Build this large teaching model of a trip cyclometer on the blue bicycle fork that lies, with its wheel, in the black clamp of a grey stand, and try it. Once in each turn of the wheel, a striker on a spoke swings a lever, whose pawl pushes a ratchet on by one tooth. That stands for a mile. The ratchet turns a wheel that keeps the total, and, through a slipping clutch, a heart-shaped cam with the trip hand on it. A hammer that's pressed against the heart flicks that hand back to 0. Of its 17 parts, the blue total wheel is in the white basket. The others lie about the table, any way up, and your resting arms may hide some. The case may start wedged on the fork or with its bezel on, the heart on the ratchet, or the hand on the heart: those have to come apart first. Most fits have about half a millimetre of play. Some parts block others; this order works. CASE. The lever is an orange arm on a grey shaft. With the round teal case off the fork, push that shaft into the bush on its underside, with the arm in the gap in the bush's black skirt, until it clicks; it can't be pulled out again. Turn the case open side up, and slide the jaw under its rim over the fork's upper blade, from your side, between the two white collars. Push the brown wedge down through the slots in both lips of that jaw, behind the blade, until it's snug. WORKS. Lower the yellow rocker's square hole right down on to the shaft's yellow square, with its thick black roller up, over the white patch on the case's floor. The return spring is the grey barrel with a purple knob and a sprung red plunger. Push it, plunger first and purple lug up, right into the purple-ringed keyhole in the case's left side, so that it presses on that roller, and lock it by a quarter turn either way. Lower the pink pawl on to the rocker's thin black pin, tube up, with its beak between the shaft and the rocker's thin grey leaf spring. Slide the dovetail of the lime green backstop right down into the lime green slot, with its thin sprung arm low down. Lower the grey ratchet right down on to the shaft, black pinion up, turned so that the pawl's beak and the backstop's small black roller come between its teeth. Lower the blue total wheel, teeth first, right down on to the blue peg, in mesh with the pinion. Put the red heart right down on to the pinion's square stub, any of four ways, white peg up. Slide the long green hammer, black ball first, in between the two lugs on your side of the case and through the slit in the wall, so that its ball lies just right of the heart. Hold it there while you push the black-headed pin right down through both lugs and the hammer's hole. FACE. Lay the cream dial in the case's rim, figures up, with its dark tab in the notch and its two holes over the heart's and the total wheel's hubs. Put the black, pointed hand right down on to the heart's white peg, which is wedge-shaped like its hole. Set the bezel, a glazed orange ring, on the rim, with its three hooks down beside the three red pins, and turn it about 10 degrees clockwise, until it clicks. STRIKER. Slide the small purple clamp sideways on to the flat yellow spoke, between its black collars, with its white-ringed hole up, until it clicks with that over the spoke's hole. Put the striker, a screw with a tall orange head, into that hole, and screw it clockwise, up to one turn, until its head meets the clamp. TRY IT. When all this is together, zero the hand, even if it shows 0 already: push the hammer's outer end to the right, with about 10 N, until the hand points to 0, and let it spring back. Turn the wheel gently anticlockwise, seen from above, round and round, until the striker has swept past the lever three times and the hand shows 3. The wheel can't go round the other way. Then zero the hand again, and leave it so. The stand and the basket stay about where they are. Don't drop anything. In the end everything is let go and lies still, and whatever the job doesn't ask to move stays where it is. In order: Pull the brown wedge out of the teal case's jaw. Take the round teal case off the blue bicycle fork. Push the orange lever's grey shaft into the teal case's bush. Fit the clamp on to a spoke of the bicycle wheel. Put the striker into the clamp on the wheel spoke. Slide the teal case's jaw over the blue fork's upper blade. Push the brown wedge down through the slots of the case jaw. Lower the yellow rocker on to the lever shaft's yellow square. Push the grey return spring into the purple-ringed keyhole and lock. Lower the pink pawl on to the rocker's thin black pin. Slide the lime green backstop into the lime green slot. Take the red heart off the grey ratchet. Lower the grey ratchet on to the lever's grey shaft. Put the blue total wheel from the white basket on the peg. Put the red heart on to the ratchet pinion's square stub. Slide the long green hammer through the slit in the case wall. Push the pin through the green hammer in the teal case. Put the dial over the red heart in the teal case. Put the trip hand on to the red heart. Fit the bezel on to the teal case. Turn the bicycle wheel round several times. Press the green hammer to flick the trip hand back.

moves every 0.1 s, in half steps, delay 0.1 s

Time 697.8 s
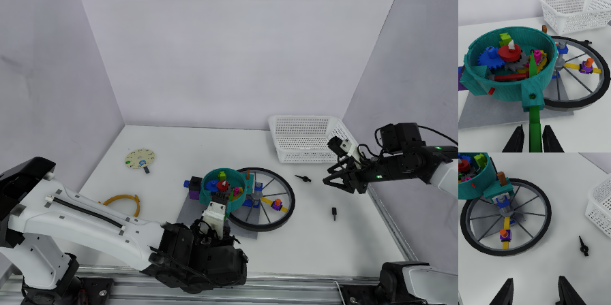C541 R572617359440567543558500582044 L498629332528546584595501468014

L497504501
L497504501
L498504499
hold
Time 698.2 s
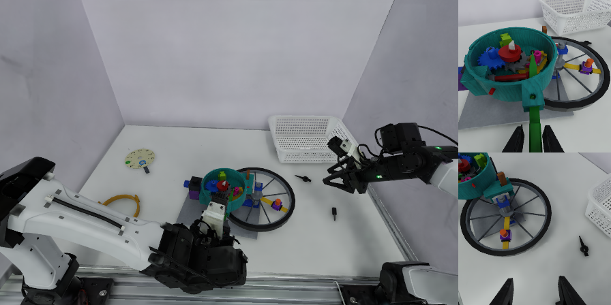C541 R572617359440567543558500582044 L498629332528545585595501468014

hold
L503502499500496500500
L503502497503492499500
L503502497503494499500
L505502498503494499500
L507504498
L507504498
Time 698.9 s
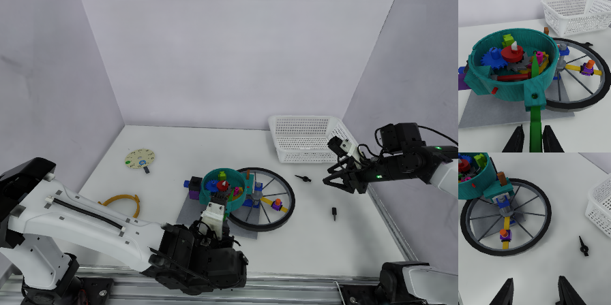C541 R572617359440567543558500582044 L497629331527544585595500470014

L509504499
L507504498
L503502499
hold
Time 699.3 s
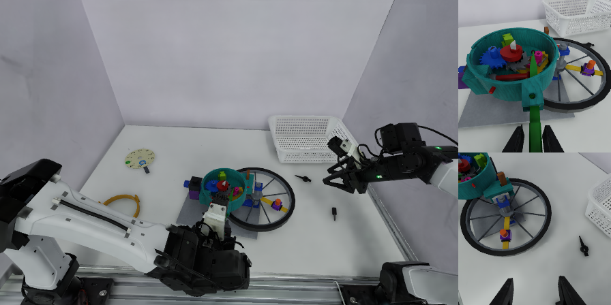C541 R572617359440567543558500582044 L498629331526544586596501471014

hold
L503500499498500499486
L502500501500500500486
L500500500500500500491
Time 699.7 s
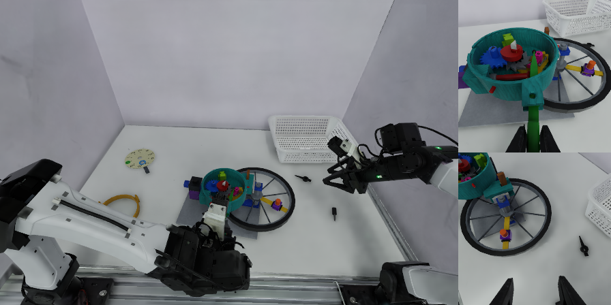C541 R572617359440567543558500582044 L498629331525544586596500471009

L500500500500502500492
L500500500500500500492
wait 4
L499500504497504501492
L495500507497508503492
L495500507497506501492
L498500506496506500492
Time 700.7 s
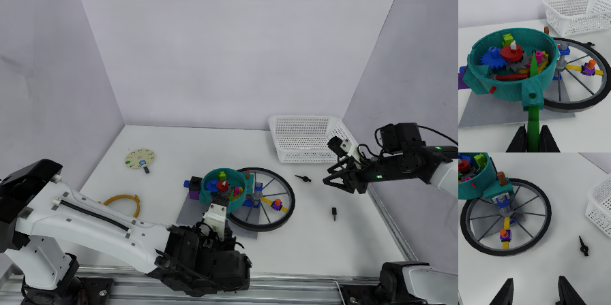C541 R572617359440567543558500582044 L498629331526544586596502471009

L499500502496504499492
L499500502496504499492
L499500502494504498492
L499500504494504498492
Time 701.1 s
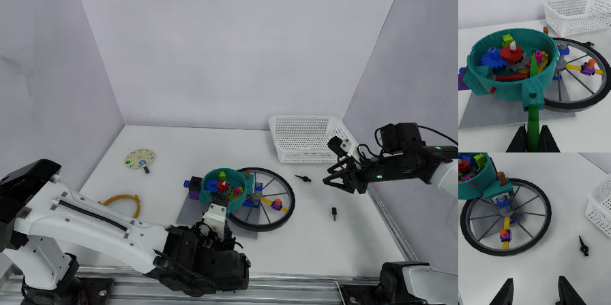C541 R572617359440567543558500582044 L498629331526544586595502470009

L499498502496504499492
hold
hold
hold
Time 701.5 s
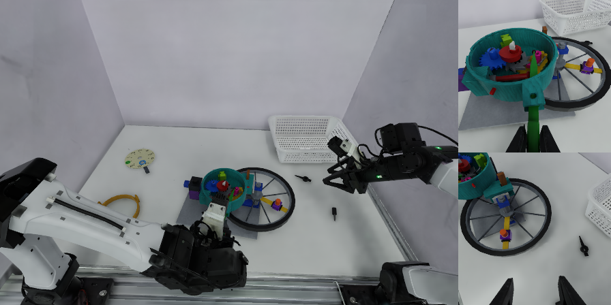C541 R572617359440567543558500582044 L498629331528545585595502468009

hold
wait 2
R505514504488510498500
R512530507478520496500
R517544511468530494500
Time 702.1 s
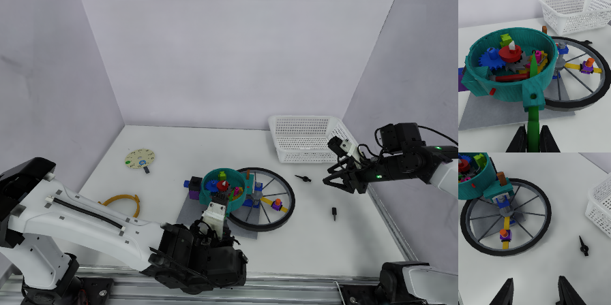C541 R572618359440568543559501581044 L498629332528545585595502468009

R522550510464538493500
R524552509462542492500
R527552508463544490500
R532556506462546488495
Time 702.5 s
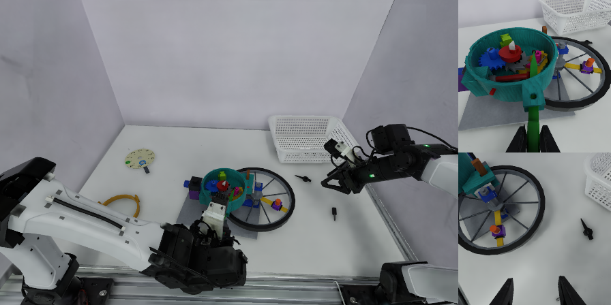C541 R574624360448575540570511570044 L498629332528545585595502468009

R533556504463548486495
R533554502464548487495
R536552501465548485500
R537550499468550484500
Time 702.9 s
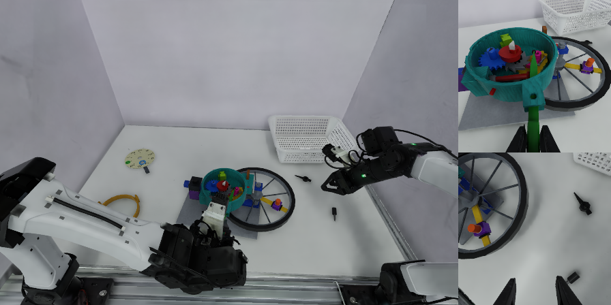C541 R577631362459584536583518553038 L498629332528545585595502468009

R539550500468550482500
R537546497471550481500
R541546498474552479500
R542542497476552478500
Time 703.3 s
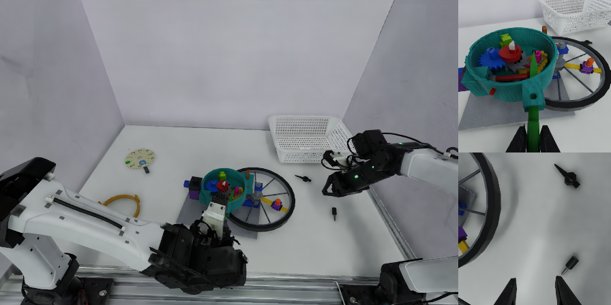C541 R581639362472591530593518532038 L498629332528545585595502468009

R544540495477552476500
R545538494480554473495
R546538492481554471495
R547536494485554471500
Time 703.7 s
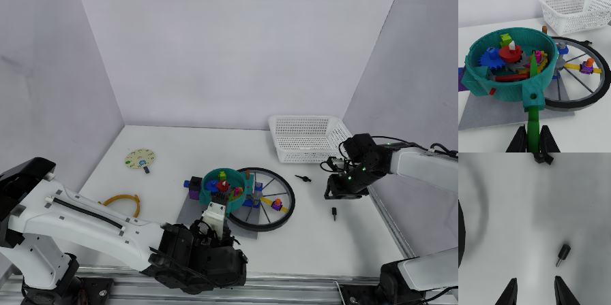C541 R585645362486596524599512509035 L498629332528545585595502468009

R548534492488552470500
R541524494490540475500
R536524494493530478500
R531522497496522483500
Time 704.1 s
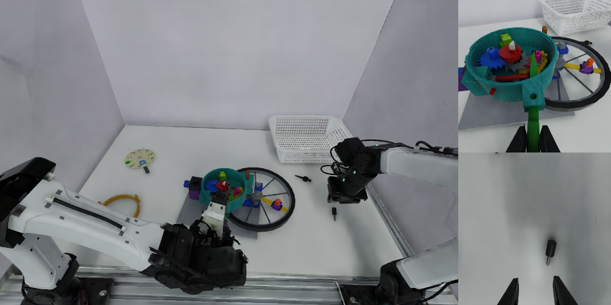C541 R589650362500598520599502488033 L498629332528545585595501468009

R527524497497518486500
R525524497497514486500
R522526498497514486500
R523528496497512486500
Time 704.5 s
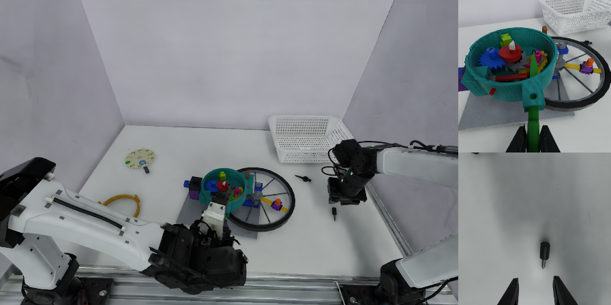C541 R591652362505598518598499481033 L498629332528545585595501468009

R523528496496512488500
R521524495498510489500
R519518494499508491500
R517514494499506491500
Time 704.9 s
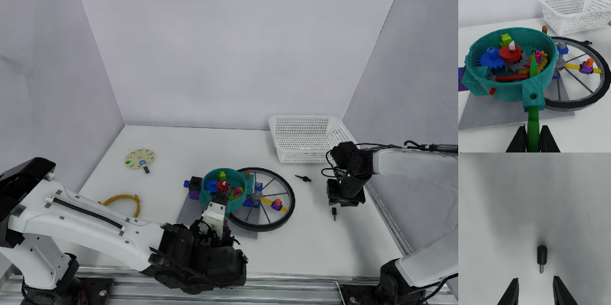C541 R591655363507598517597497478033 L498629332528545585595501468009

R517512494499506491500
R517510494499504491500
R518510492497504490500
R515508493497504492500
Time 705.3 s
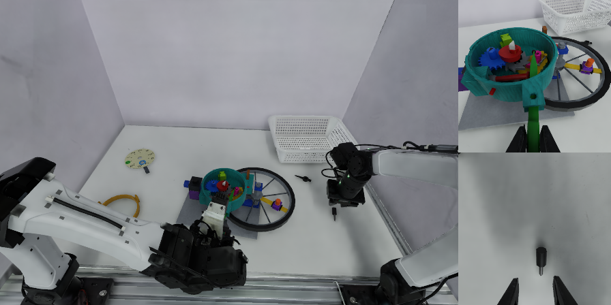C541 R592655363508598518597496477033 L498629332528545585595501468009

R508504495498502495500
R506502496
R503500497
hold
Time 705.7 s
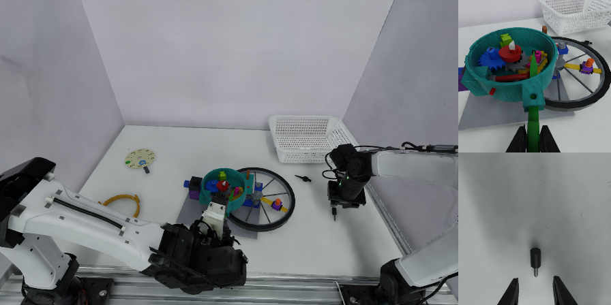C541 R593656362511598517597493476033 L498629332528545585595501468009

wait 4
R500510500
R502520501
R503530503
R505536510501498503500
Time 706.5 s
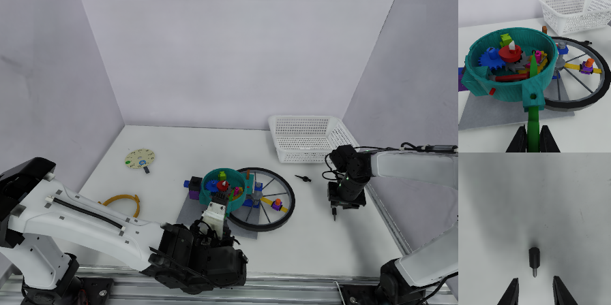C541 R594657361512598516597492476033 L498629332528545585595501468009

R503524514
R502514518505498504500
R498506516505496504500
R497504514505496504500
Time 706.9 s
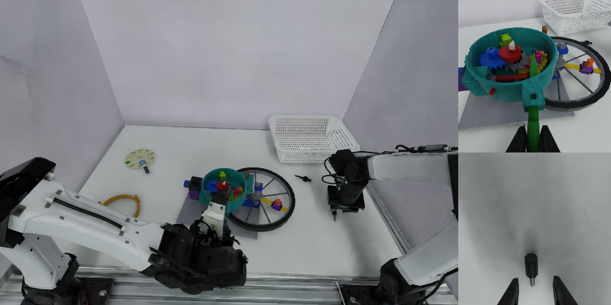C541 R595661361512598515597492476033 L498629332528545585595501468009

R498506512
R498510510
R498514510
R498516510
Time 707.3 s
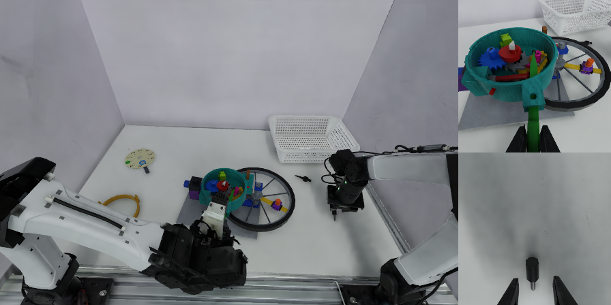C541 R595662362512598516597492476033 L498629332528545585595501468009

R498516510
R498516512
R498516512
R498516512
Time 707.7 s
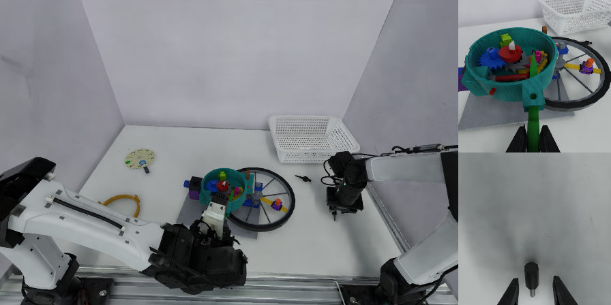C541 R595664362512598515597492476033 L498629332528545585595501468009

R498516512
R498512510
R496508509
R496504509
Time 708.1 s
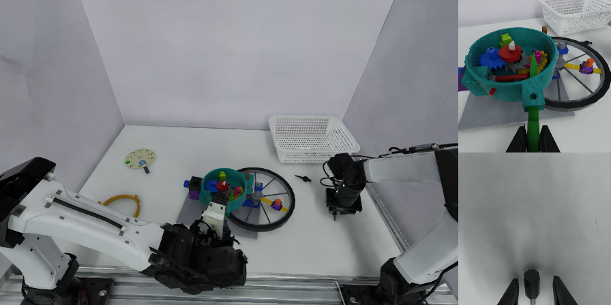C541 R595666363512598515597492476033 L498629332528545585595501468009

R496502509
R497502507
R497502507
R495502507
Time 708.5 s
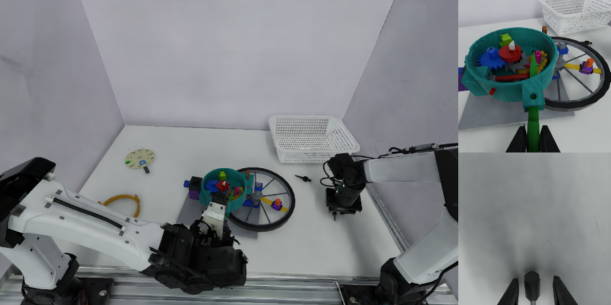C541 R595666363512598516597492476033 L498629332528545585595501468009

R496502505
hold
hold
hold
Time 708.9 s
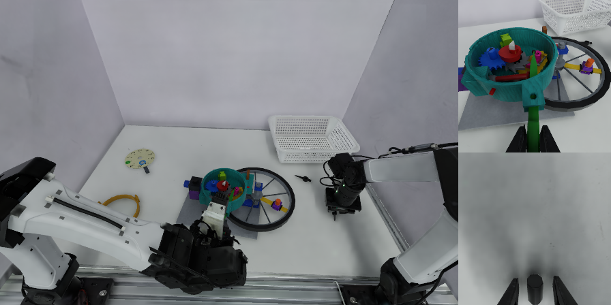C541 R595666364510598517597494477033 L498629332528545585595501468009

hold
hold
R501500498500502500467
R501500498500502500467
R501500498500502500482
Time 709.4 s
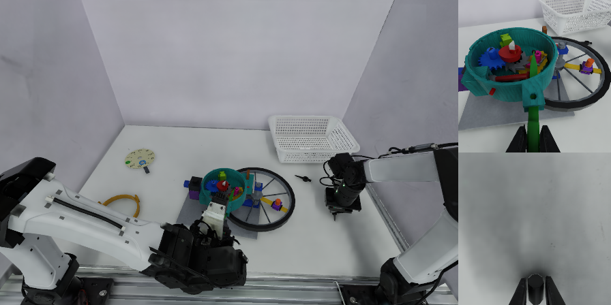C541 R595666364510598517597494477016 L498629332528545585595501468009

R501500498500502500488
R501500498500502500488
R501500498500500500488
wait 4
R499462497
R498424495
R486384475
R472352466
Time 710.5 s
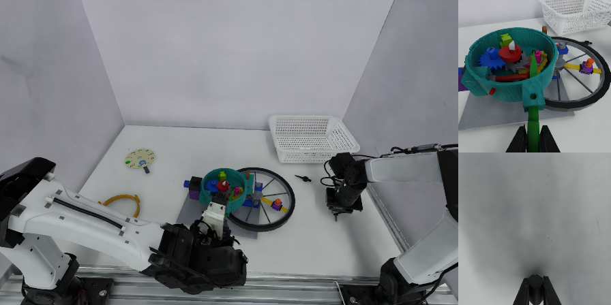C541 R595663362510598515597493477013 L498629332528545585595501468009

R456354451504496506490
R445370436503490510490
R433406451504482517490
R420430474510476523490
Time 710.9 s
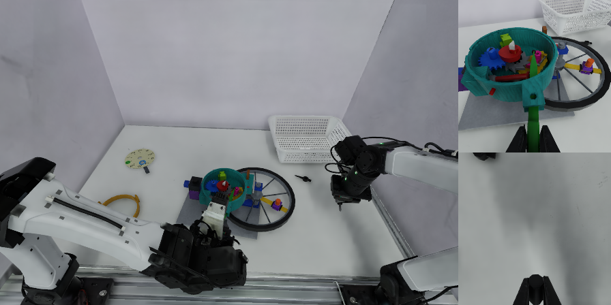C541 R588642357505597522598499481013 L498629332528545585595501468009

R434454492509480521490
R426462515514478525490
R418462531521474529490
R427462535522478526490
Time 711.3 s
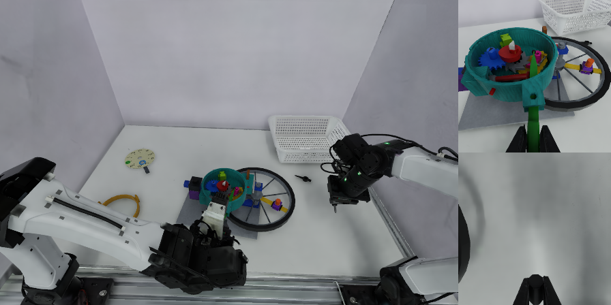C541 R581639355496597524599507489013 L498629332528545585595501468009

R415462545529472530490
R408464551532468534490
R422468543528472528490
R415472545529468530490
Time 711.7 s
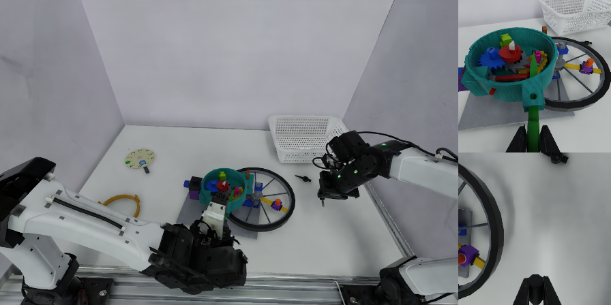C541 R572637359482593531598519500013 L498629332528545585595501468009

R410476547528466532490
R421480541526470527490
R412482546527468530490
R404482549528464532490
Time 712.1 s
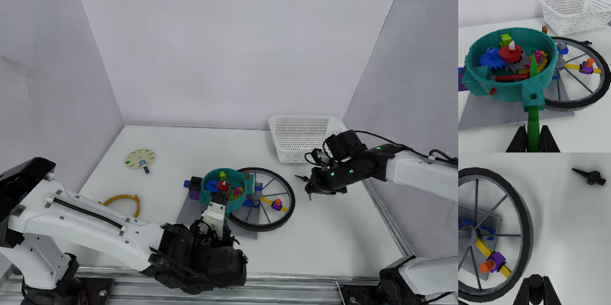C541 R563636364467587537595530512013 L498629332528545585595501468009

R415482543526468527490
R411474537530464528490
R407462531536462530490
R398452526540456534490
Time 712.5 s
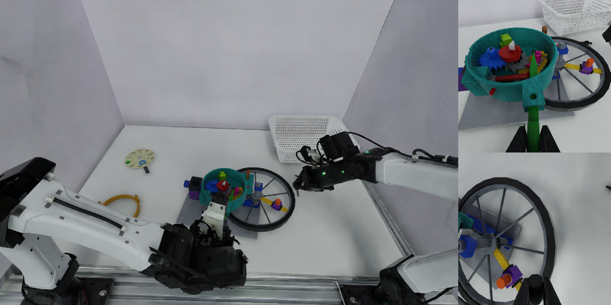C541 R554636368454580539589539525013 L498629332528545585595501468009

R393450522542454535490
R396444514544452536490
R398438511546452537490
R407434497549450535490
